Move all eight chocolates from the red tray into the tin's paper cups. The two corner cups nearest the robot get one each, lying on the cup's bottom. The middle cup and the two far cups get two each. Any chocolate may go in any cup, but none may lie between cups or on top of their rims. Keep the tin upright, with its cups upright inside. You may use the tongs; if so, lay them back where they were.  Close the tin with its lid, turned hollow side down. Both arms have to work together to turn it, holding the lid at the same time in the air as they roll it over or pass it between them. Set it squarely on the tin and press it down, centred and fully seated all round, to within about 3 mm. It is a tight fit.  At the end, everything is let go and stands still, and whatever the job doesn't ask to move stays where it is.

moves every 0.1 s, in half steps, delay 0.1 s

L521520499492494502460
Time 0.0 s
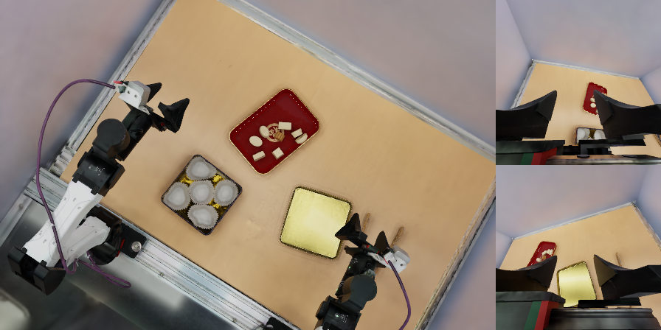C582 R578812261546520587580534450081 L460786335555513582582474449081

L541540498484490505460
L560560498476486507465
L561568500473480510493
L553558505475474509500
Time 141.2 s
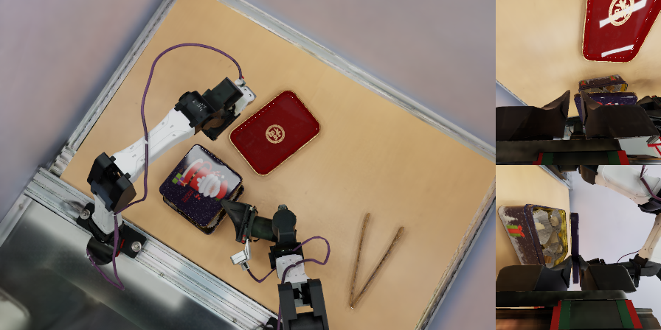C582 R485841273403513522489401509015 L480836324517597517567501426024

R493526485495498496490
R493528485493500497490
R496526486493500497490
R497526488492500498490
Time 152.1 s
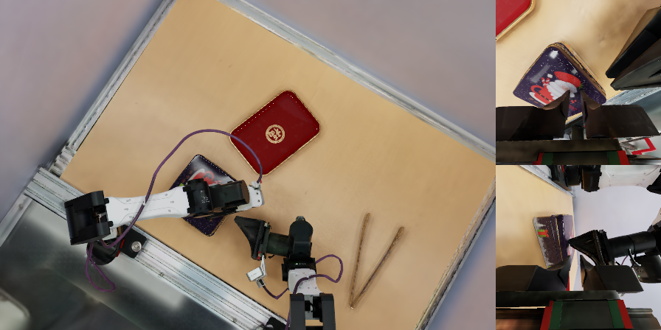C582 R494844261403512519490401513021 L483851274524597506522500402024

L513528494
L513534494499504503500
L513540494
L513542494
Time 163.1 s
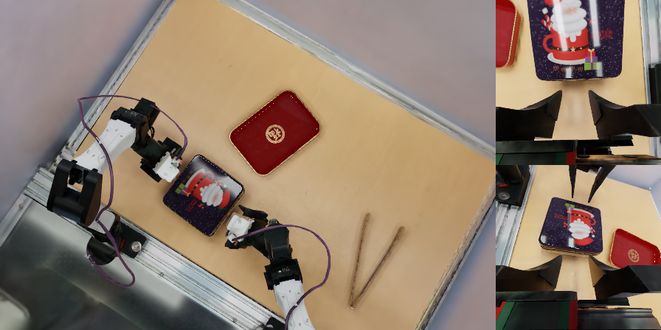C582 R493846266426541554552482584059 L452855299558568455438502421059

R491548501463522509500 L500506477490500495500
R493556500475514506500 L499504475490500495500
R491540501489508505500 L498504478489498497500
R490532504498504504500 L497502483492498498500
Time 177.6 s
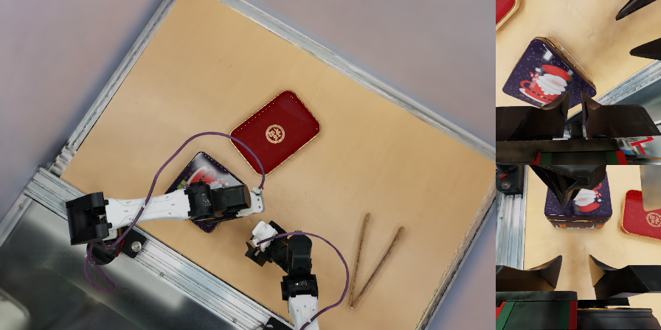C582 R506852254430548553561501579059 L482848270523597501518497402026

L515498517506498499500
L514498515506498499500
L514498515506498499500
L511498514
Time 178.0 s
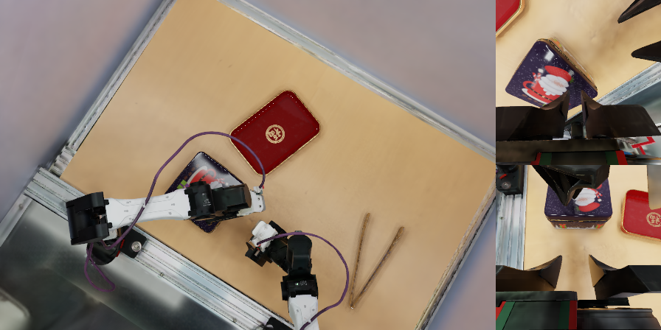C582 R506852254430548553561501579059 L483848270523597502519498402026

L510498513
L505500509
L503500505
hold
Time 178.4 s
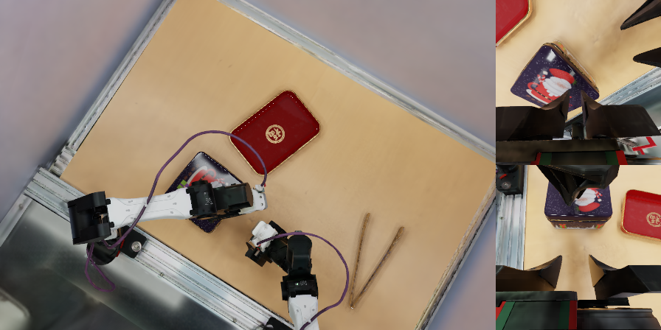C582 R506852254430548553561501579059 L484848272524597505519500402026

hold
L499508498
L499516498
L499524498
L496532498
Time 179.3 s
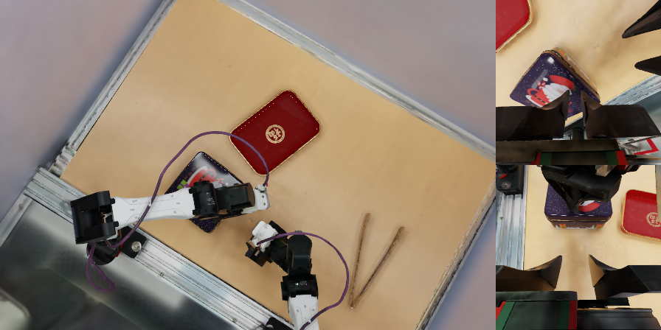C582 R506852254430548553561501579059 L486851273526597505519500402026

L483530496
L482530494
L483536496
L483542496
L482542494
L482542494
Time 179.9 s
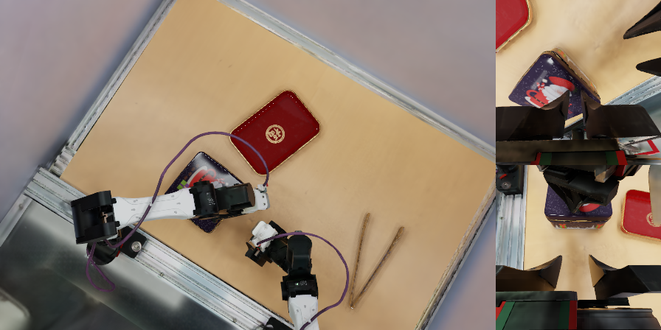C582 R506852254430548553561501579059 L487852273526596505519500402026

L483540496497500507500
L482540494497500507500
L481534495497500507500
L481526495497500507500
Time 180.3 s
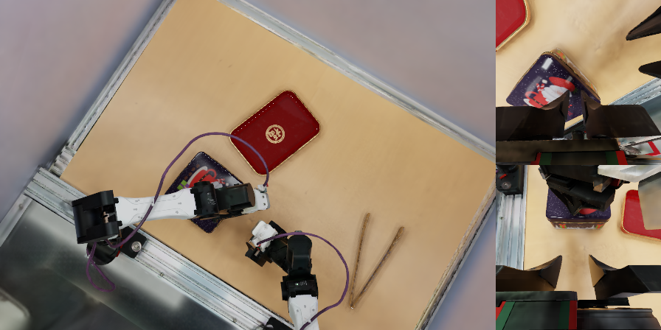C582 R506852254430548553561501579059 L487854273527596505519500402026

L481526495497500507500
L481526495497500507500
L481526495497500507500
L481526495497500507500
L481526495497500507500
L481526495497500507500
L481526495497500507500
L481526495497500507500
L481526495497500507500
L481508495497500507500
L481490495497500507500
L481470495498500508500
L481450495497500507500
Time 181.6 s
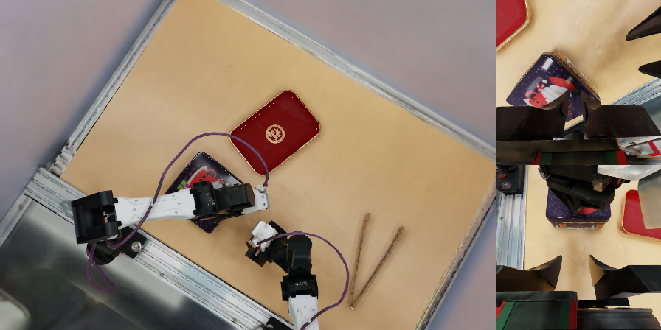C582 R506852254430548553561501579059 L487854273527596505519500402026

L483416496499500506500
L488390496
L485368495
L477356493
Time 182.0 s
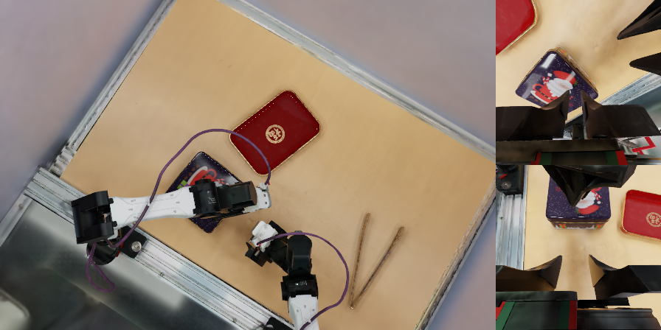C582 R506852254430548553561501579059 L487845273525597505519500402026

L470392490
L463434490497500507500
L459472487496500509500
L467484488496500509500
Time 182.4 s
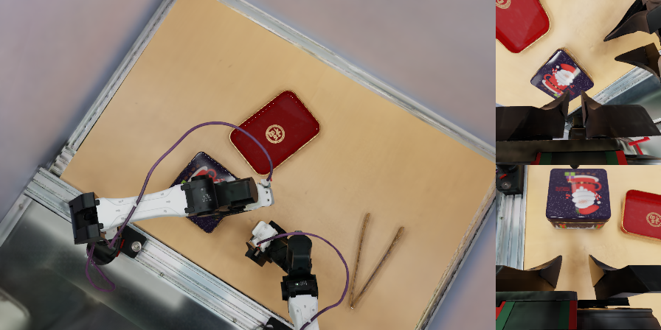C582 R506852254430548553561501579059 L488831273526596505520500402026

L478484490
L483482492
L489482493
L494482494
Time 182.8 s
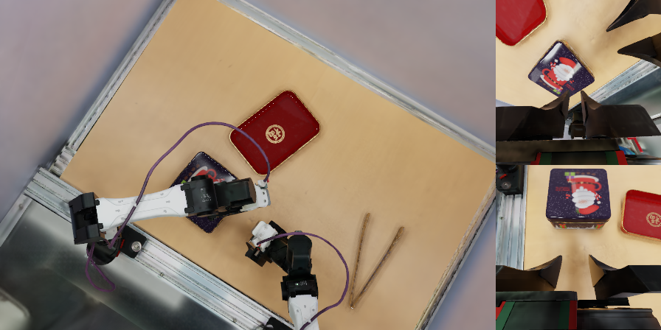C582 R506852254430548553561501579059 L485831273522597505519500402026

L499486498
L502492499
hold
L503504498
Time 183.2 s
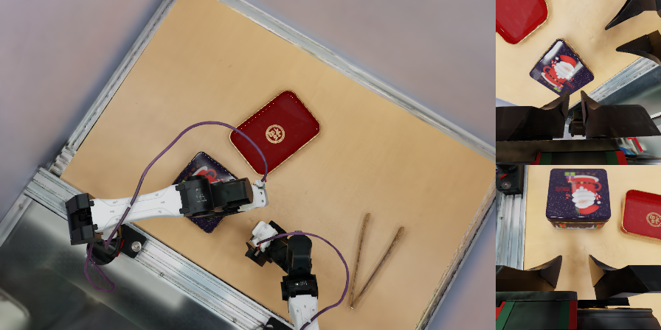C582 R506852254430548553561501579059 L484828273523597505520500402026

L503504501
L503504501
L503504501
L503504501
L503504501
L503504501
L503504498
L503504498
L502504499
L503504501
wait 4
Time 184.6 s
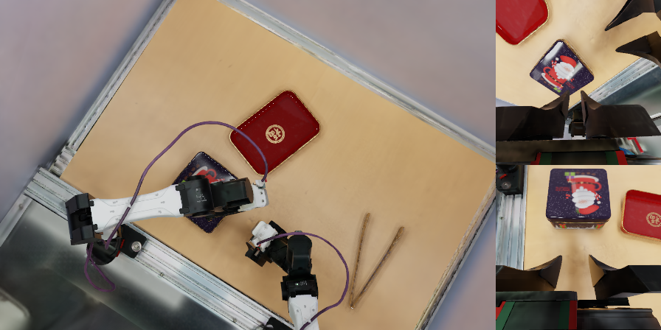C582 R506852254430548553561501579059 L484828273524597505520500402026

hold
hold
hold
hold
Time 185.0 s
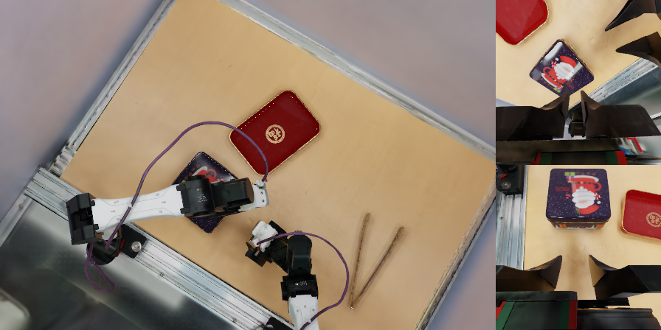C582 R506852254430548553561501579059 L484829273524597505520500402026

done
